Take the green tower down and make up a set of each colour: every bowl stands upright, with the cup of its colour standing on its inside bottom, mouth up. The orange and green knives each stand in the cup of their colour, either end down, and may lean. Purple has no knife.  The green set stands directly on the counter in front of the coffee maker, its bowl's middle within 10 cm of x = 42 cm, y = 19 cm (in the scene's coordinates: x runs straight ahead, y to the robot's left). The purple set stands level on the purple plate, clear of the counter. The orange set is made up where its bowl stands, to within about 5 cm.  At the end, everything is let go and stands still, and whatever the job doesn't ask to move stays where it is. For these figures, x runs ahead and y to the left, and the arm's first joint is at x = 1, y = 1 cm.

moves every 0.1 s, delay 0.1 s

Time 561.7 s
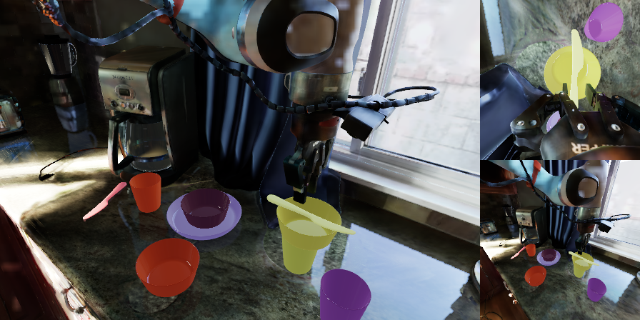C528 R530578365500600500438500422037e429485305

R499509500
R498519500500498500500
R498525500
R498528500
R500524500
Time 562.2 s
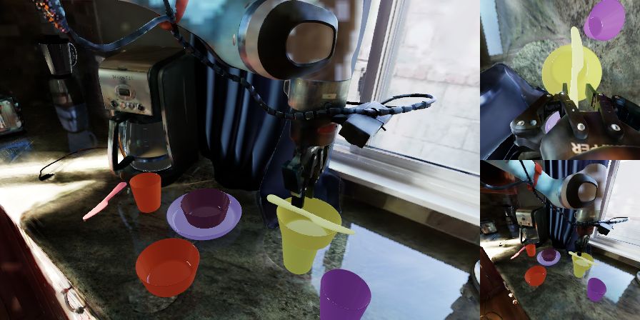C528 R530581365499600499438498422037e430486305

R501519499
R501513499501498498500
R501509499501498498500
R501506499501498498500
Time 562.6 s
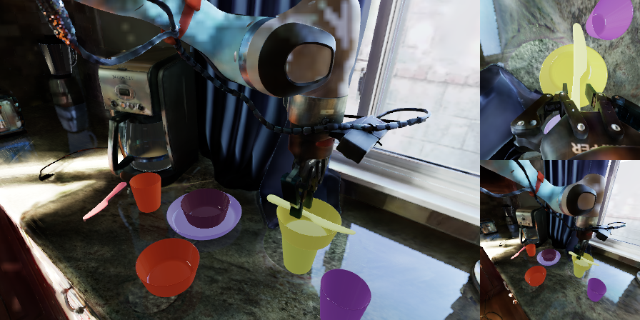C528 R529586365498600499438498421037e431487306

R501505500501498498500
R501504500502498498500
R501504500502498498500
R501504499502498498500
R500504499502498498500
R499504499501498498464
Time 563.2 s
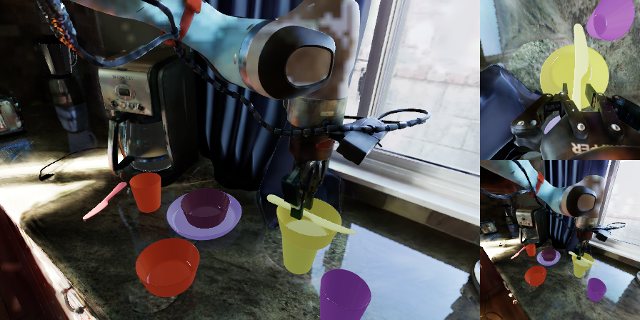C528 R530587365499600499438499421037e431487306

R498502499501498499464
R498499499500499500467
R498497498500499500477
R498496499500500500484
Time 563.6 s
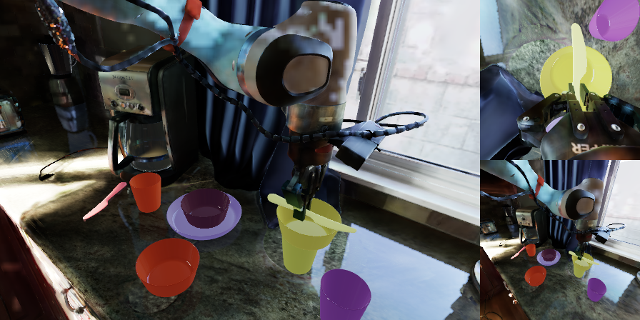C528 R530589365500600500439500421016e431487306

R498497499500500500484
R498498499500500500484
hold
hold
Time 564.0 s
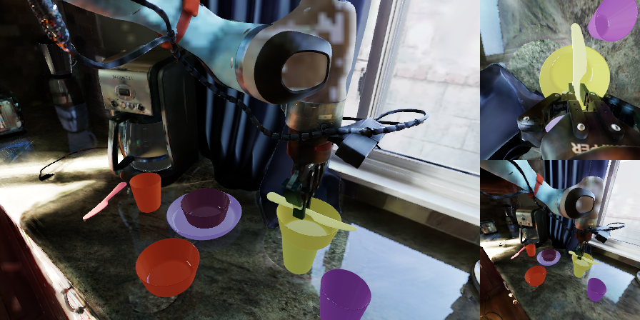C528 R530588365500600500440500420016e431486306

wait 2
R499498499
R498495498
R494490495
R490485492
R487481490
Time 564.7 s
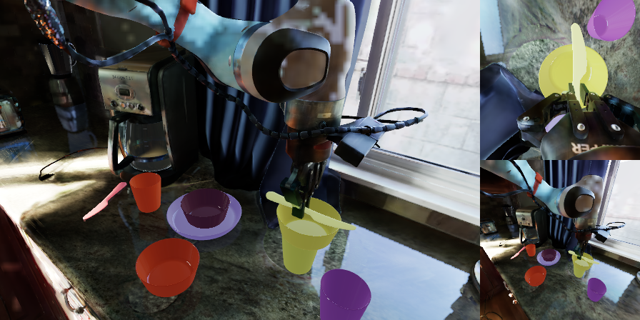C528 R529586364500600500440500420016e430485305

R484479488
R485482489
R487486490
R490492493
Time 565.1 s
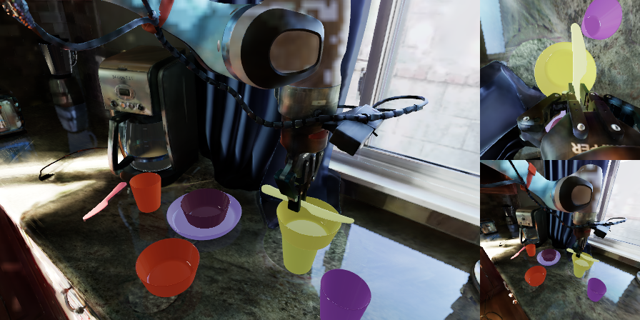C528 R526581362501600501439501420016e426483303

R493497495
R496499496
R497500497
R498500497
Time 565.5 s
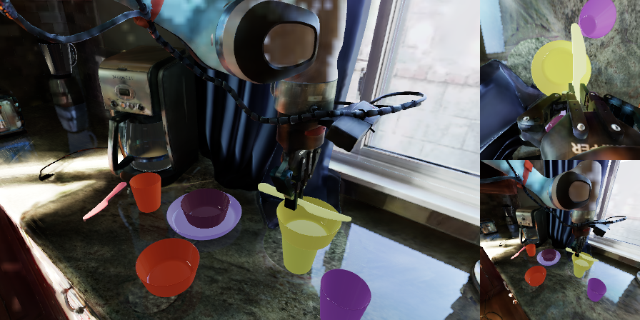C528 R525580361501600501440501420016e424482302

R499499498
hold
hold
hold
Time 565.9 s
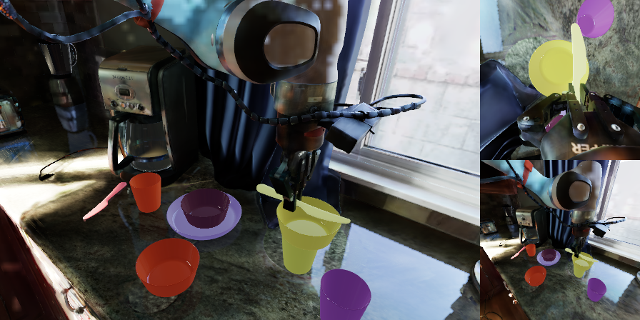C528 R524580361500600500439500420016e424482302

hold
hold
hold
hold
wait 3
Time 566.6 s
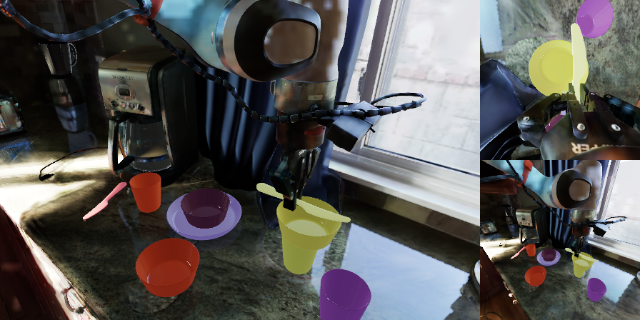C528 R524579361500600500439500420016e424481301

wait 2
R500498500
R500495500
R497492498500503500490
R493490495500506500490
R484494489500512500490
R477498483500518500490
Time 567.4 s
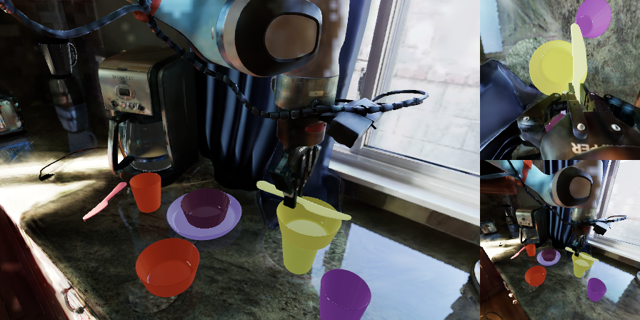C528 R524578360500600500438500421016e423481301

R468506477500522500490
R462513473500525499490
R459517471501527498490
R459519471501528497490
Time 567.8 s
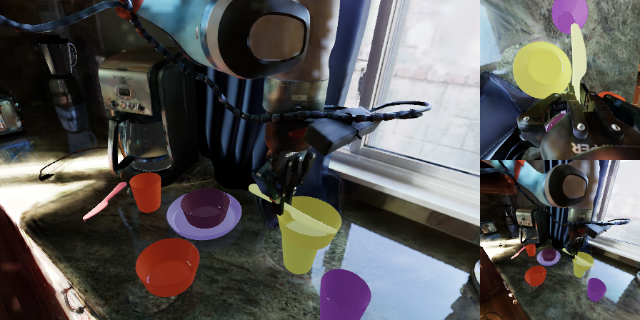C528 R517579355498600498425497434016e419479298

R461522472501529497490
R464523474501529497490
R471528479502529497490
R478533484502529497490
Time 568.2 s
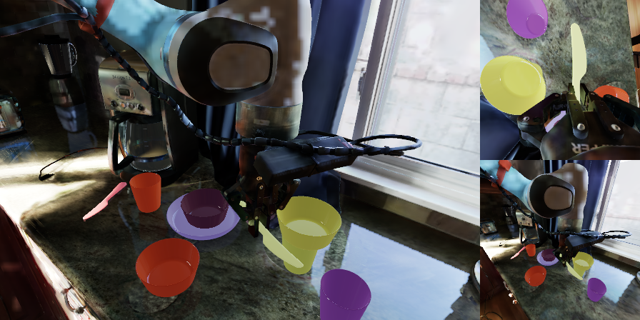C528 R508586348497600498411497456016e413476294

R485539489502529497490
R491543494501529497490
R495546497501529497490
R498548499501529498490
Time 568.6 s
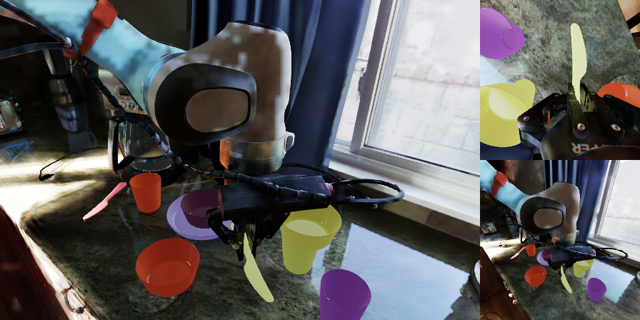C528 R503596345498600499402498480016e412476294

R500536500501521498490
R500533500501519498490
R501529501501519498490
R500522501502516498490
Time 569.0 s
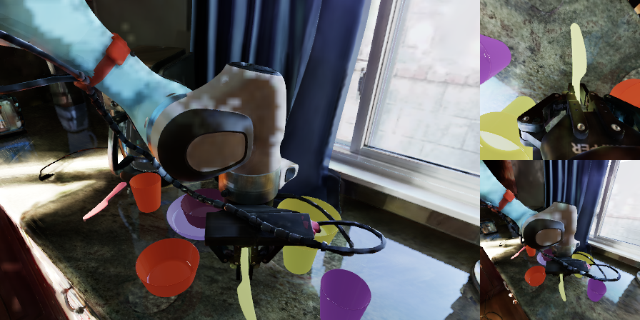C528 R503607345498600498400498499016e416477296

R500519501502513498490
R500517501502512498490
R500517501502510498490
R499517500502508498490
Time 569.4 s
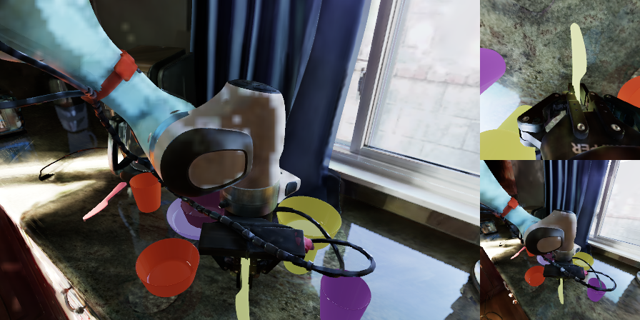C528 R503612345498600499400499509016e419479298

R499517500502506498490
R499515500502505498490
R499514501501505499490
R499514501501505499490
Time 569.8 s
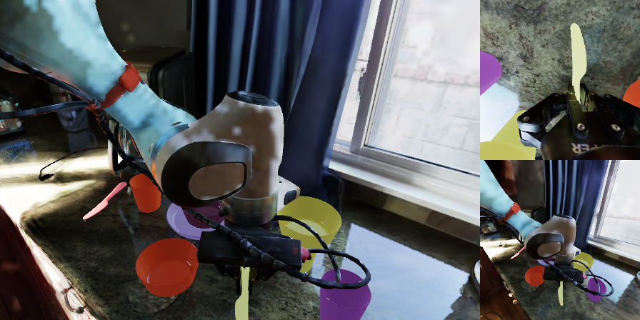C528 R503616345499600499401499511016e421480299

R499512501502505498490
R500511501502505498490
R499509501502504498490
R499507501502504499490
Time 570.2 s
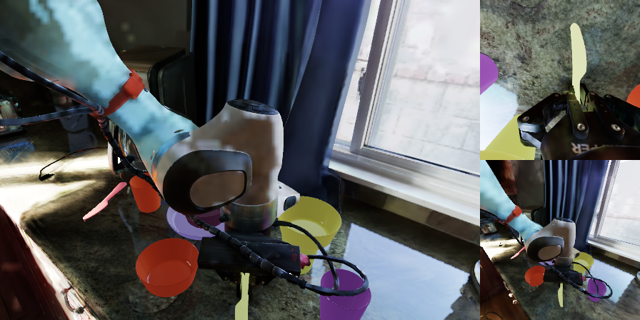C528 R503618345499600499401499511016e422480300

R499506501502504498490
R499504501502504498490
R499504501502504498490
R498504500501504499520
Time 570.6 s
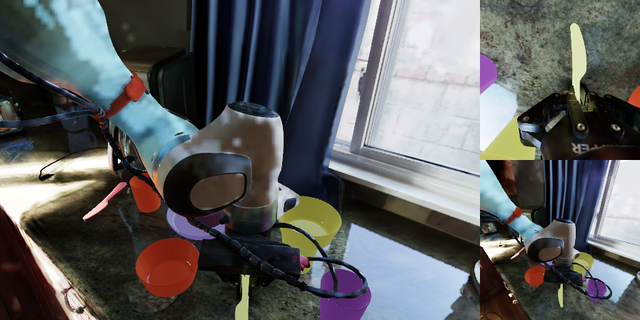C528 R504619345499600499401499511016e423481300

R498504500501504499520
R498503500501504499520
R498502501501503499511
R498501501
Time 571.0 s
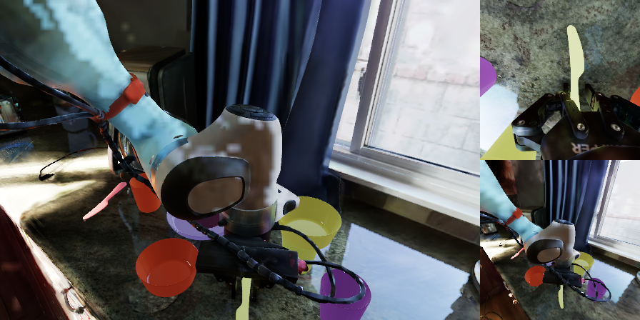C528 R503620345500600500401500514035e423481300

hold
hold
hold
hold
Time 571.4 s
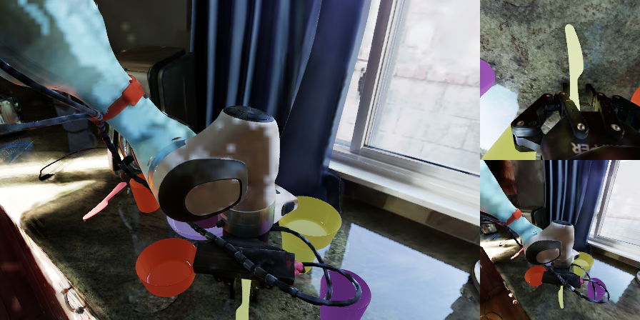C528 R503620345500600500401500515037e423481300

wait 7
R500495500
R500491499
R503482498500501499500
R506474497
R512466494499503499500
R518461492498504499500
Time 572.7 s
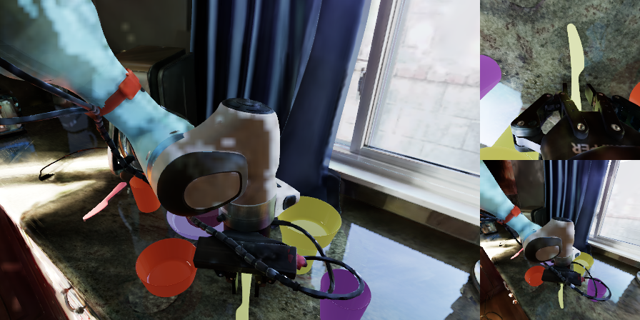C528 R504616345502600501401502516037e421480299

R526460490498505498500
R532461488497506498500
R536465486497506497500
R539467484496506497500
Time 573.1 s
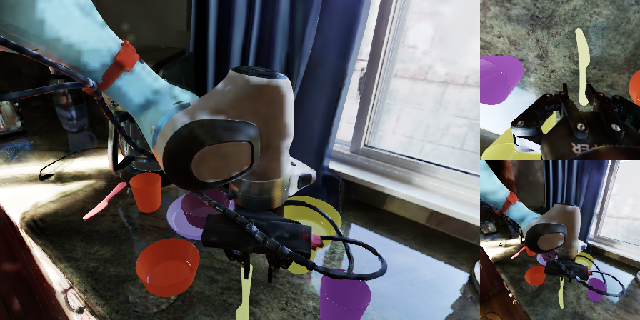C528 R511605344505600502402504521037e418478297

R540469483495506497500
R540469483495506498500
R538475485495505498500
R535483486495505498500
